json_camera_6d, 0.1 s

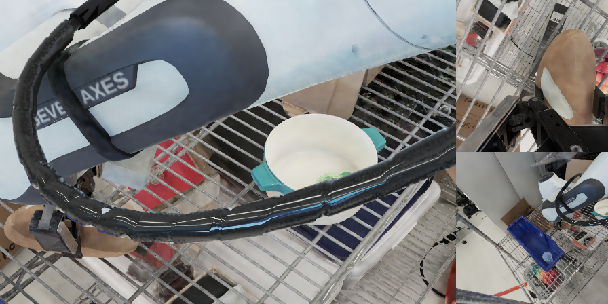R -158 82 728, 0 69 73, -12 72 -68, 50. Camera 606, 0 -69 -72
{"arm": {"position": [-0.158, 0.082, 0.728], "rotation": [0.993, 0.090, -0.082, -0.122, 0.721, -0.682], "gripper": 0.050}}

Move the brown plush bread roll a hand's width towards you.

{"arm": {"position": [-0.158, 0.082, 0.727], "rotation": [0.993, 0.087, -0.082, -0.120, 0.720, -0.684], "gripper": 0.010}}
